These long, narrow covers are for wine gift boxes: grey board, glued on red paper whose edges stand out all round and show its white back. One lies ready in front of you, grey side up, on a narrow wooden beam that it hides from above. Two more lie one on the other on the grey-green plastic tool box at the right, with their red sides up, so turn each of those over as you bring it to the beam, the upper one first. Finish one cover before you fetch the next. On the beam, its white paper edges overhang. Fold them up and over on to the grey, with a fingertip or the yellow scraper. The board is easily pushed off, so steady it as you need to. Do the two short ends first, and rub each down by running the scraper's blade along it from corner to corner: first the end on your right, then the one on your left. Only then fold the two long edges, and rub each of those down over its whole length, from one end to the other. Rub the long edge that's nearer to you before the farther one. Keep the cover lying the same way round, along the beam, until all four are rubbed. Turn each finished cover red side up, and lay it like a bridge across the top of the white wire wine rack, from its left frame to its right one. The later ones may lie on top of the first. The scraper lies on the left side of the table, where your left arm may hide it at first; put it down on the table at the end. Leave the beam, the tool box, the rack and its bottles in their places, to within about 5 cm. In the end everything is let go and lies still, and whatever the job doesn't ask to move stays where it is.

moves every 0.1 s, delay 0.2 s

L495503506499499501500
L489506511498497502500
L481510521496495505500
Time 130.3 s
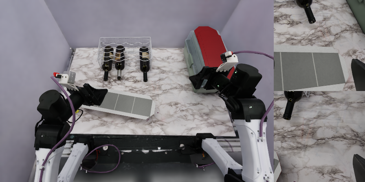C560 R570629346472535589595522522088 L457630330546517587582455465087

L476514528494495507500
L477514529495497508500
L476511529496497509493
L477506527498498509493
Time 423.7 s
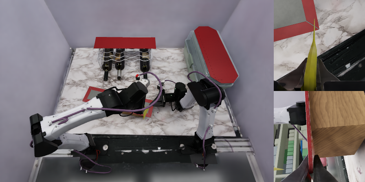C560 R518692339400506497506600498004 L507662319548577541585470457007

R495483505503494504497
R496485504503495503497
R496486503503496503497
R497486502503496503497
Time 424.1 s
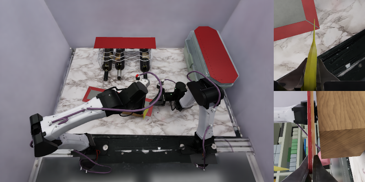C560 R518691340400504496504600497003 L507662319548577541585470457007

R497487502503496503497
R497487502503496503497
R497487502504496503497
R497488501504497502497
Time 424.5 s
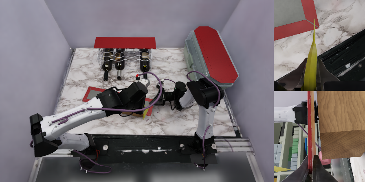C560 R517691340400504495504600497003 L507662319548577541585470457007

R498491499503498502497
R499494498503498501497
R499494498503498501497
R500495499503499501497
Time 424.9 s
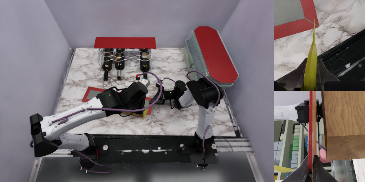C560 R517689341400503494503600497003 L507662319548577541585470457007

R500495501503500501497
R500496502503501501497
R500496502503501501497
R500496502503501501497
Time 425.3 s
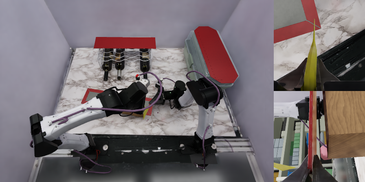C560 R517689340400502492503600497003 L507662319548577541585470457007

R500497502
R500497502
R500498502
R500499502
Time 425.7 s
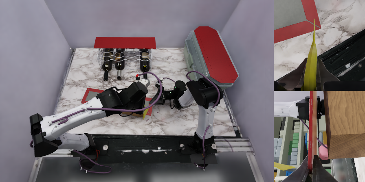C560 R517688340400502492502600499003 L507662319548577541585470457007

hold
hold
hold
hold
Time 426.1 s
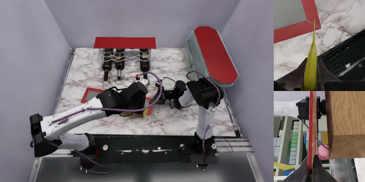C560 R517688340400501492501600500003 L507662319548577541585470457007

hold
R499506503500500499497 L503505500
R499511504499499498497 L506511499500498500494
R499512503 L506511499
R500515501 L507514500
R501518498497499498497 L507514503501496500494
R501519497497499498497 L508515504501496500494
R501519497496499498497 L507514504501496501494
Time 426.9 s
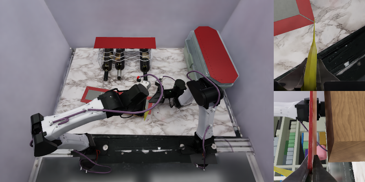C560 R516688342400502492502600503003 L508664317549577540584469456007

R501518497496500499497 L507514505501496501494
R501516497497499499497 L506515506501495501494
R501515498497499499497 L506517505501495502494
R501514498497499499497 L506517505501495502494
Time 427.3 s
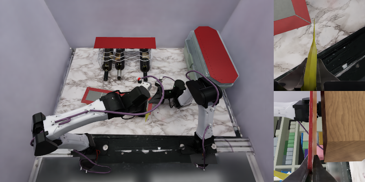C560 R516690342400502492502600502003 L510666317549577541585469457007

R501513498496499499497 L506515506501496502494
R501513497496499499497 L504512506501496501494
R501512496496500498497 L502510506501497501494
R501512496496500498497 L501509506501497501494
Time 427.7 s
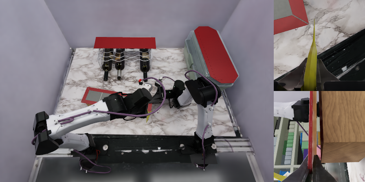C560 R516690342400502492501600503003 L511668316548577541585469458007

R501512496496499498497 L501509506501497502494
R501512496495499498497 L501508506501497502494
R501511497495500498497 L501508505501497502494
R501508497496500499497 L500506503
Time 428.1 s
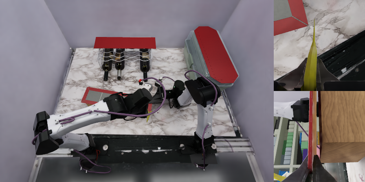C560 R516691342400502492502600503003 L511669317548577542586469459007

R501506497497500499497 L500503502
R501504497497500499497
R501503498
R501503498
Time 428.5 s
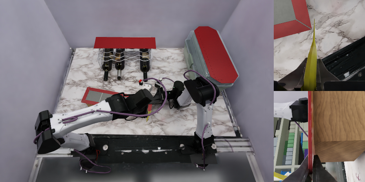C560 R516693342400502492502600502003 L511670318546578543587471461007

R501502498
R501502498
R501502498
R501502498
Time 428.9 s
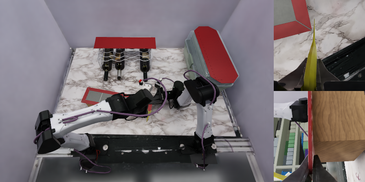C560 R516693341400503492503600501003 L511670318546578543587471461007

R501502498
R501502498
R501502498
R501502498
R501502498
R501502498
R501502498
R501502498 L499502502500501499494
R501502498 L499505504500502499494
R501502498 L499510504
R501502498 L499515502
R501502498 L498518502
R501502498 L498518502
